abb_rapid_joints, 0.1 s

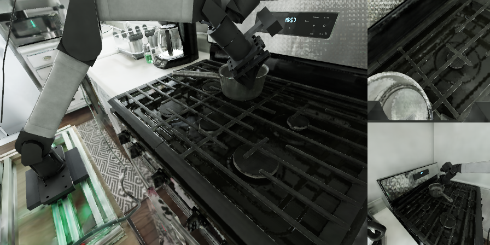R joints -18 136 125 -39 7 24, 560 -185 103, 58 -32 -75, -64 -75 -17, 40. Camera 126 -495 365, 42 68 -60, 79 -60 -13
MoveAbsJ [-17.8,135.8,125.2,-38.7,7.5,23.5], vmax, fine, tool0;
g_MoveTo 40.2;

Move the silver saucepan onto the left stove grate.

MoveAbsJ [-17.9,136.9,125.4,-38.2,7.4,23.5], vmax, fine, tool0;
g_MoveTo 41.6;
